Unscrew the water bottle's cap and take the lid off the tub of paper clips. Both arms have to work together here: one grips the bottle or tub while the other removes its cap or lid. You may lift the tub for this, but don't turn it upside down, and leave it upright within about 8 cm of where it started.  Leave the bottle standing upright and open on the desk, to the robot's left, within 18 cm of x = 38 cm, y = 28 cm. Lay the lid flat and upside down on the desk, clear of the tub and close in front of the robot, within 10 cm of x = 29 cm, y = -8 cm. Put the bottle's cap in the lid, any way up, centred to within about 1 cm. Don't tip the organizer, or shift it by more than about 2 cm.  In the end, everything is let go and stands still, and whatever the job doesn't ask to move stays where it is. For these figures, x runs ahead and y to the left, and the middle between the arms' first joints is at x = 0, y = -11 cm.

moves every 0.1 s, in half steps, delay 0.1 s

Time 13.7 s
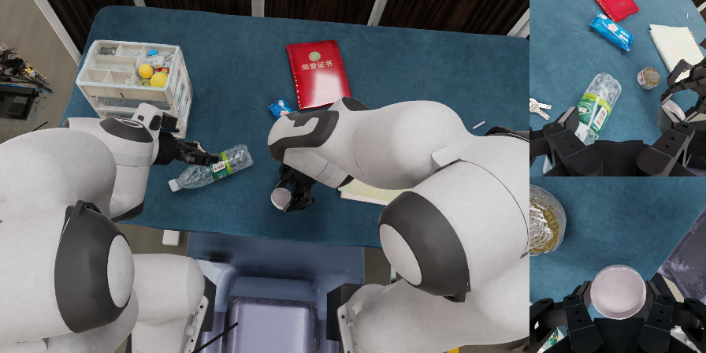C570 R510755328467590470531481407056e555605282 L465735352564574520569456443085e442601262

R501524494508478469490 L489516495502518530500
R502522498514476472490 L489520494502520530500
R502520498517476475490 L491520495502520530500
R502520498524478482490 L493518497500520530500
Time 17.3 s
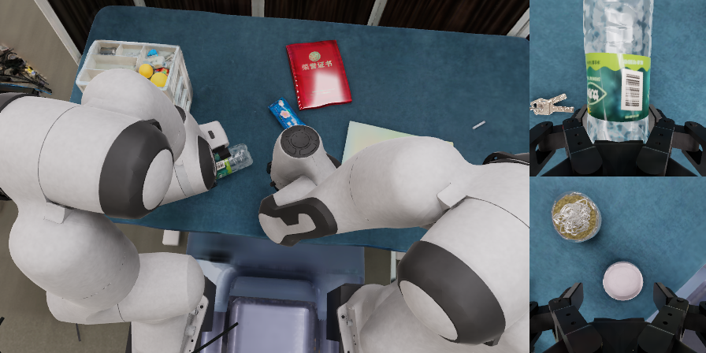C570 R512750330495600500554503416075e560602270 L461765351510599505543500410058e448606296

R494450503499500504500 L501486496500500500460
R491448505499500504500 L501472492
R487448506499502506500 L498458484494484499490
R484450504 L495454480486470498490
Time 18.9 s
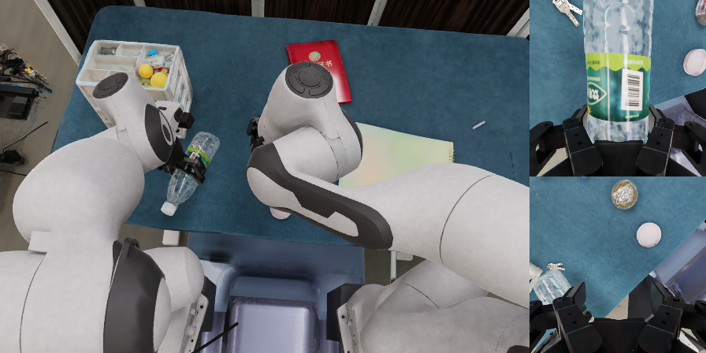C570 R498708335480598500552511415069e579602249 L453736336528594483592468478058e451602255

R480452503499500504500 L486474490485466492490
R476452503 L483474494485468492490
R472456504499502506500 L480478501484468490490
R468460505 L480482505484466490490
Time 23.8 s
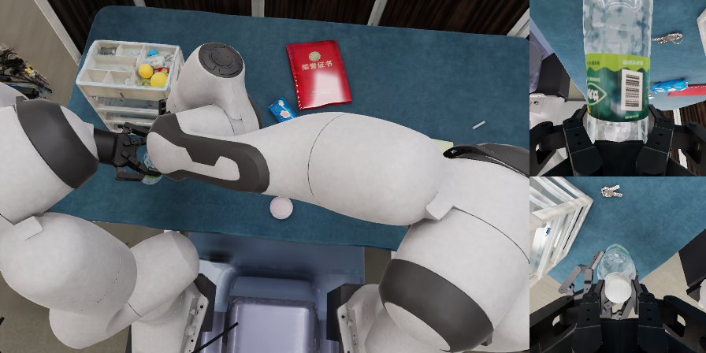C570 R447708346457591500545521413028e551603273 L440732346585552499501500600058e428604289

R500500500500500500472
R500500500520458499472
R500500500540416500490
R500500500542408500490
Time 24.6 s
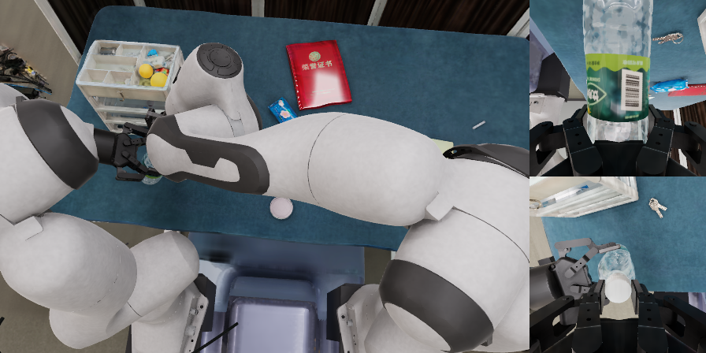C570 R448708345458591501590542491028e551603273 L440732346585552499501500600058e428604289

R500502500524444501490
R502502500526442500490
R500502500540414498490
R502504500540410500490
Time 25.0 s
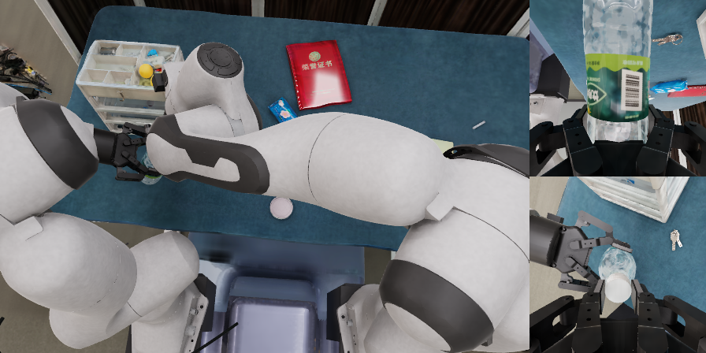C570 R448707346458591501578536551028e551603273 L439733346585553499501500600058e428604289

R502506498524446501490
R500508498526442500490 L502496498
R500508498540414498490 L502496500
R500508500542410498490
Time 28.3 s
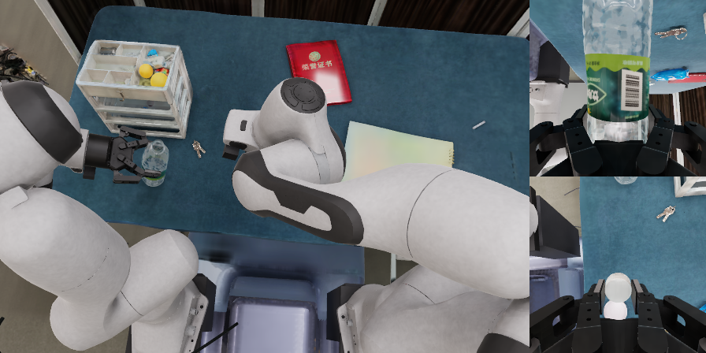C570 R494719333474596500517504598028e573601253 L438734346592539499502500600058e420609298

R539546488499500492490 L498504502499500490490
R529536492501500494490 L496502503501500492490
R527536494501500496490 L496504503501500492490
R531540491501500494490 L500502502501500490490
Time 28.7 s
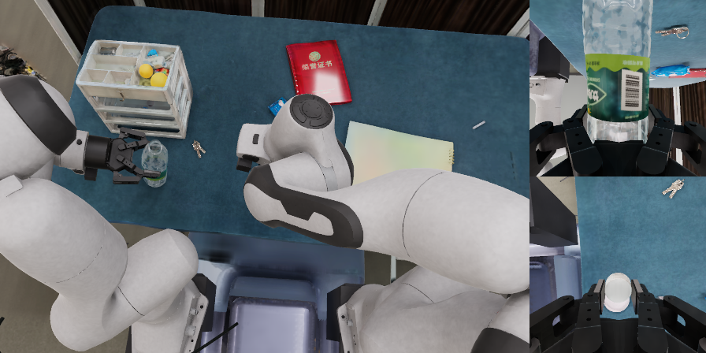C570 R500727331478597500517504598028e572601254 L438734346594533498502500600058e417612301

R539552488501500490490 L498506502501500490490
R533548493503500490490 L496506503501500490490
R523542495501500490490 L498502502500500488490
R521542495501500492490 L498504502500498488490
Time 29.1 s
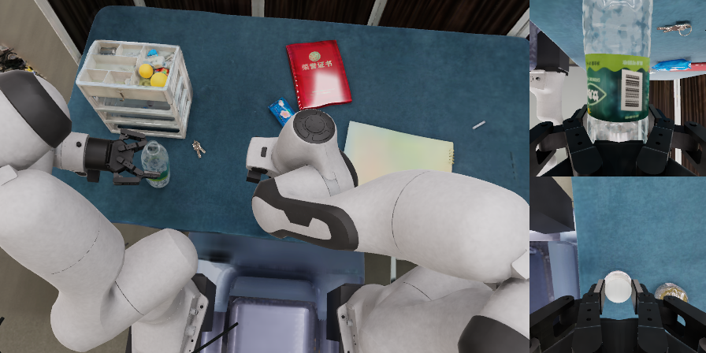C570 R507737328485599500517503598028e569601257 L437735346597526498502500600058e414615305

R518540495501500492490 L498506502501498490490
R516538498503500492490 L500504502501500490490
R512534498501500490490 L500502502500500488490
R510534499501500490490 L498504502500500488490
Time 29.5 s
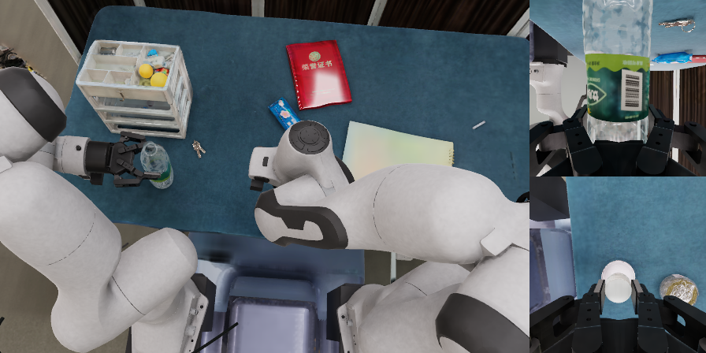C570 R511745327491600500517502598028e564601263 L437736346598518498502500600058e410619308

R506532501501500490490 L498506502500500488490
R503528504501500492490 L501504504501500490490
R503526504501500492490 L501504504
R501524504501500492490 L500504502
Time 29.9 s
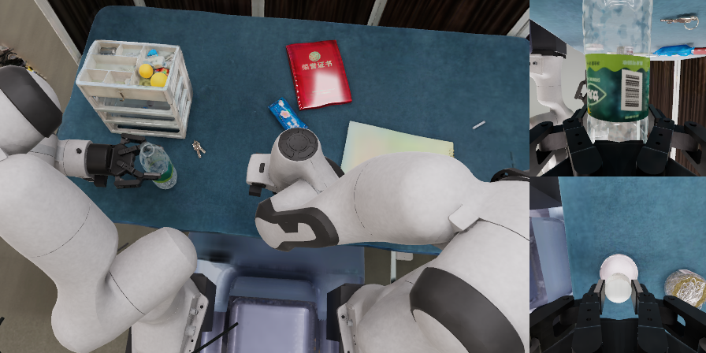C570 R512751327498600499518501598028e559601268 L437737346599511498502500600058e407622311

R500516502
R498512502
R500512502 L500502502
R500514500 L500504502
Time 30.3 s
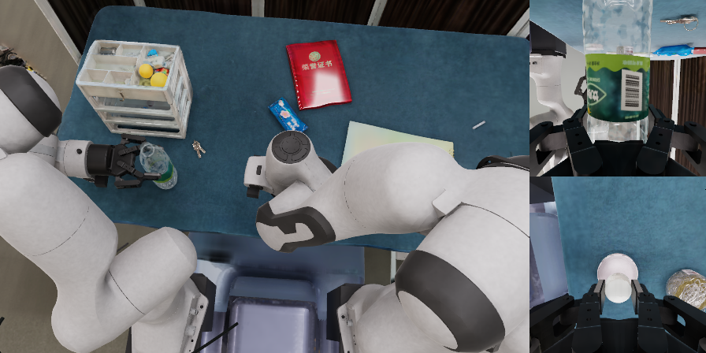C570 R512753327500600499518501598028e556602272 L437737346599511499502500600058e406623311

R500516502 L500504502
R500514502 L500506500
R498512502 L500504500
R498508502
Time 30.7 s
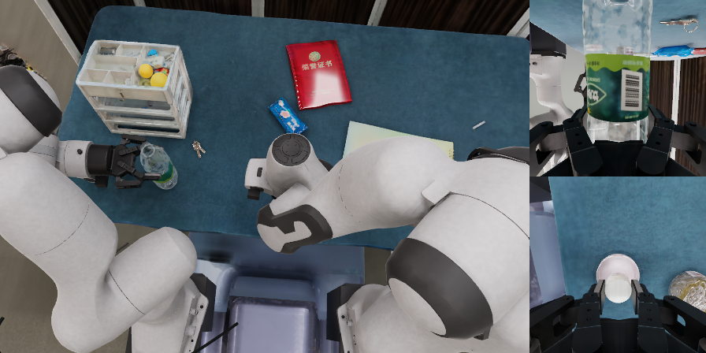C570 R512756327500600499518501598028e555603274 L437738346599511499501500600058e406623312

hold
hold
hold
R496516501
R494534499
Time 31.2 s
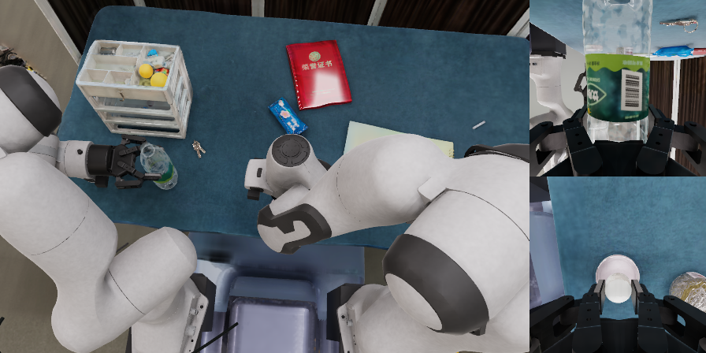C570 R512757327500600500518500598028e553604277 L437738346599511499501500600058e406623312

R496538499 L500500500500500500527
R498528502 L498500500500500500527
R501508504502500500524 L500500500500500500527
R500502502500500500524 L500500500500500500520
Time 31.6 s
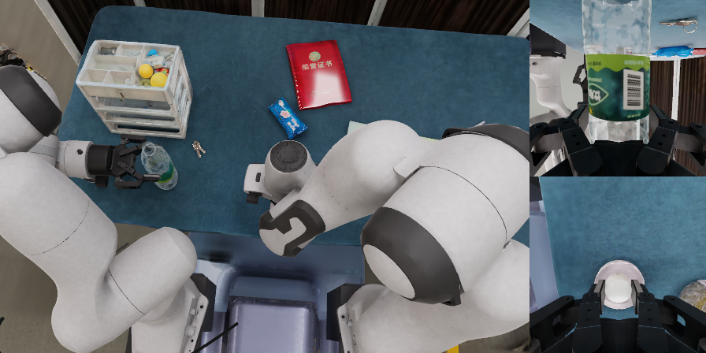C570 R512763327500600500518500598028e550606282 L437738346599511499501500600074e406623312

R500500500500500500524 L500500500498500500510
R500500498500500500517
R500486498500500500508 L486496500
R500472498 L470492500
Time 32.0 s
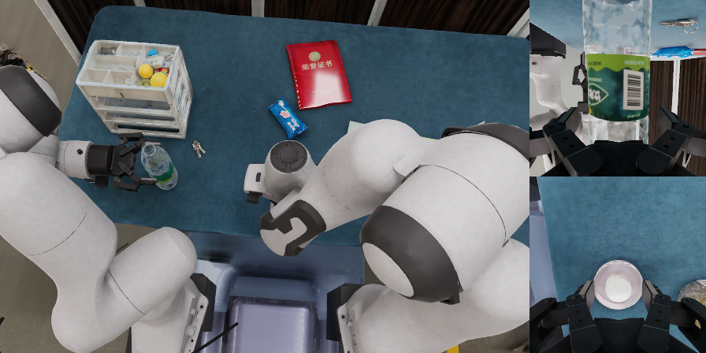C570 R512763327500600500518500598052e551605280 L437738347599512499501500600084e405624311

R500450500 L447480499
R502442498 L439476499
R502462498 L459484498
R501460496 L464474499
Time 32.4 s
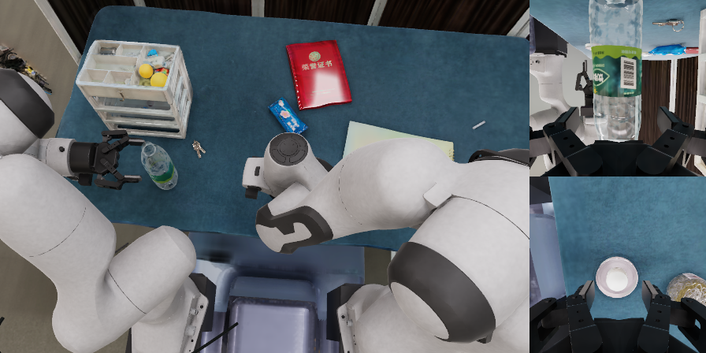C570 R511752327500600500518500598052e557602270 L426734347599512499501500600084e404623309

R502450498 L455460498
R500438498 L447452499
R499448496 L459456496
R499482496 L490482497
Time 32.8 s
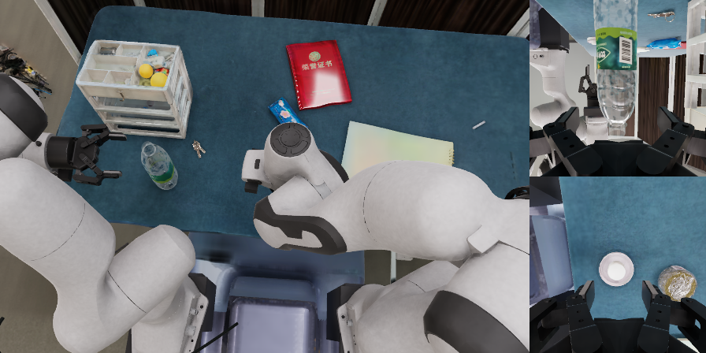C570 R512742327501600500518500598052e563601261 L417726347599512499501500600084e403622307

hold
hold
hold
hold
hold
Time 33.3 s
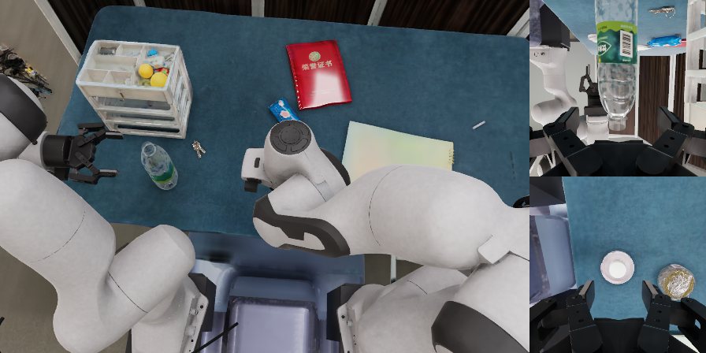C570 R512742327500600500518500598052e564601260 L417726347599511499501500600084e403622307

hold
hold
hold
hold
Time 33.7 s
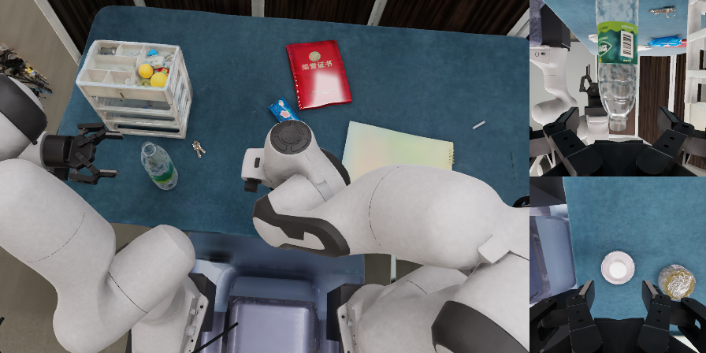C570 R511742327500600500518500598052e564601260 L417726347599511499501500600084e403622307

hold
hold
hold
hold
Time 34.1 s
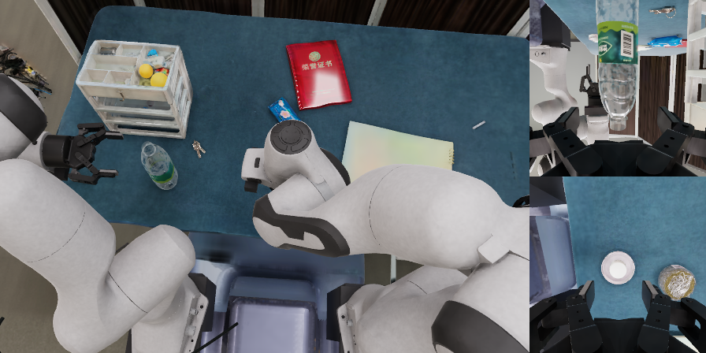C570 R511742327500600500518500598052e564601260 L417726347599511499501500600084e403622307

hold
hold
hold
hold
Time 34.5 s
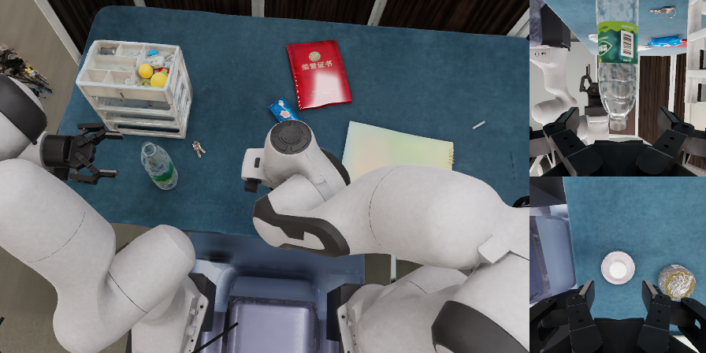C570 R511742327500600500518500598052e564601260 L417726347599511499501500600084e403622307

done
